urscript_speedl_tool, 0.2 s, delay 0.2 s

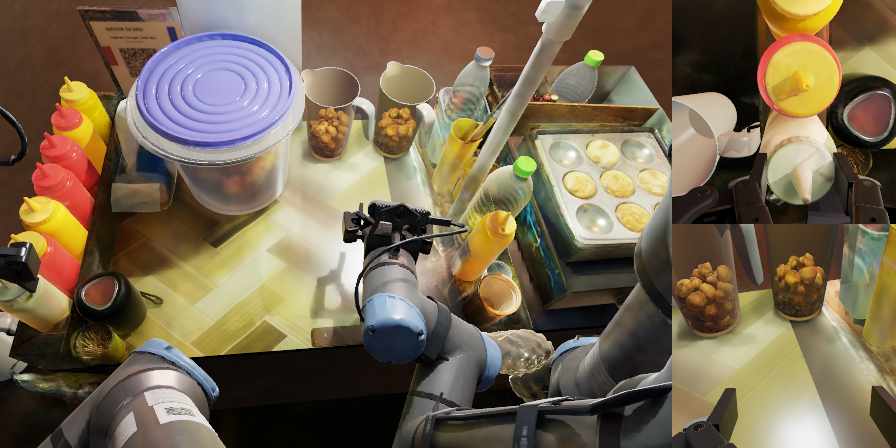R 130 639 396, 11 50 86, 99 0 -13, 87. L -396 550 208, 0 100 0, 100 0 8, 46. Camera 743, 5 87 50, 100 -6 0

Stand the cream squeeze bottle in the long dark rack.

speedl(in_tool([0.000, 0.000, 0.000, 0.00, 0.00, 0.00]), a=5) # right
rq_move(2) # right
speedl(in_tool([0.000, 0.001, -0.034, 0.00, 0.00, 0.00]), a=5) # left
rq_move(81) # left
